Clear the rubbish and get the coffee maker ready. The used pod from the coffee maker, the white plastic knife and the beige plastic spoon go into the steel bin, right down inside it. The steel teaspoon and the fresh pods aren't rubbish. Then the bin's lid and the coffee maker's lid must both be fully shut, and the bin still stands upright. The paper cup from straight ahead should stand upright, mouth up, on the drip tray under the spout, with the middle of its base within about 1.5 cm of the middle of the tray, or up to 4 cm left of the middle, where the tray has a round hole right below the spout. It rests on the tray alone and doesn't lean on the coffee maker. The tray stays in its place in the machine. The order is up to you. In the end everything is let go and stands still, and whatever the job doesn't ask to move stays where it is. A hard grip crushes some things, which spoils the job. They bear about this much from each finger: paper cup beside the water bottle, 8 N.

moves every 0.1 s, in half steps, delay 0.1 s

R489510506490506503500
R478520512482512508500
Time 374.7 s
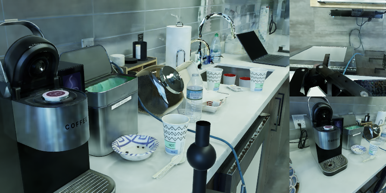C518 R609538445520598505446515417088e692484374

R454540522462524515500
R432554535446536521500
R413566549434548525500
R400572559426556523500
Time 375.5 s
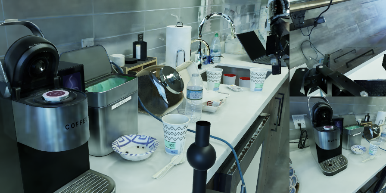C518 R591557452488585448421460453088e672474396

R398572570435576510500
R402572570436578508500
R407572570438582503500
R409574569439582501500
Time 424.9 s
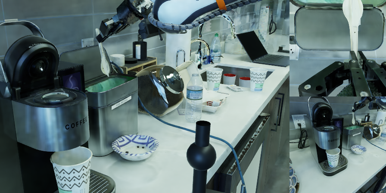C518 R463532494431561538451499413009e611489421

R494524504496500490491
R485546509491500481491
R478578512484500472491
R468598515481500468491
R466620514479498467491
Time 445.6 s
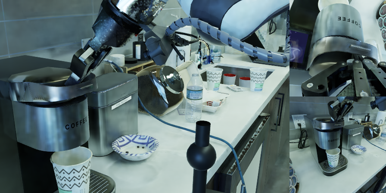C518 R463540387439577516478502403000e619481397

R518524499
R517520501
R517516501
R517514501
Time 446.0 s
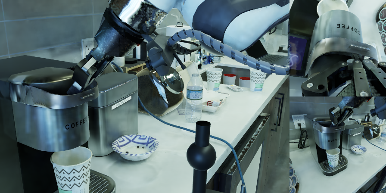C518 R464543387439577515478502402000e619481397

R517512501
R518512499
R518512499
R518510499
R518510499
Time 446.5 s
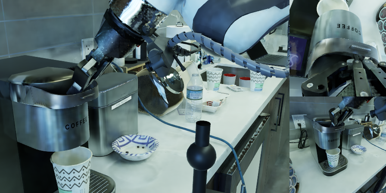C518 R464544387438577515478501402000e619481397

R518512499
R518512499
R518512499
R518512499
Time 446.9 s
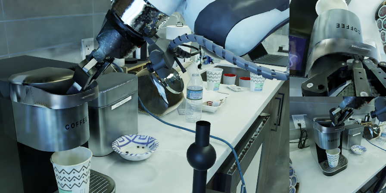C518 R464544387436576514478500402000e620481397

R518512499
R524492495
R529472492
R542450483500498500500
R551432476501496503500
R571422460501492507514
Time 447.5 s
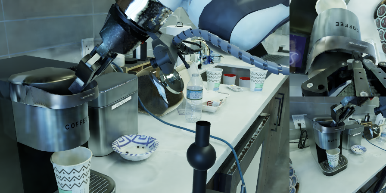C518 R466540386436575514479500402000e623479397

R587418451503488510512
R594430450503486508540
R593442452503486510540
R575460464501490507540
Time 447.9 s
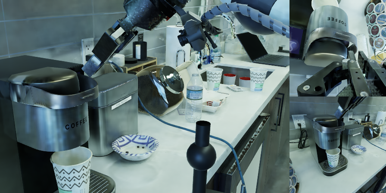C518 R475529379432572511484500401017e633475398

R559472472500492506540
R535484484500494504540
R518490492498496504540
R509494495499498502540
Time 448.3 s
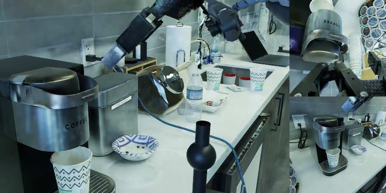C518 R484525375430571509488500401051e642473398

R502494496499498502532
R500492496499498502523
R500490496499498502515
R499492497499498502506
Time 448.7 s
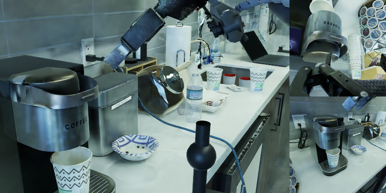C518 R484525375430571508488500401085e643473399

R501494498
R501496498
hold
hold
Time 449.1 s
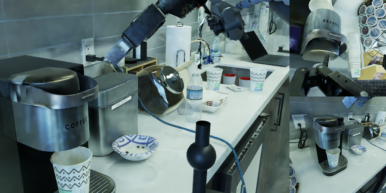C518 R484524374429570508488500401088e643473399

hold
hold
hold
hold
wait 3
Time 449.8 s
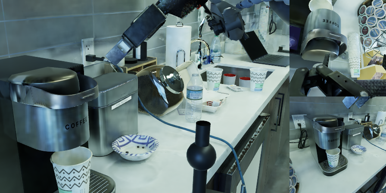C518 R484524374429570508489500401088e643473399

hold
hold
hold
hold
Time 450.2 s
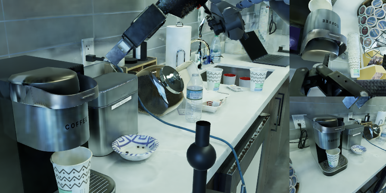C518 R484524374429570508489500401088e643473399

hold
hold
hold
hold
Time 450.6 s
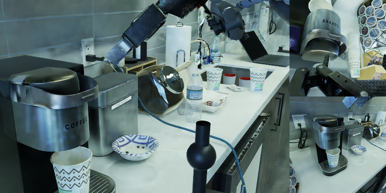C518 R484524374429570508489500401088e643473399

done
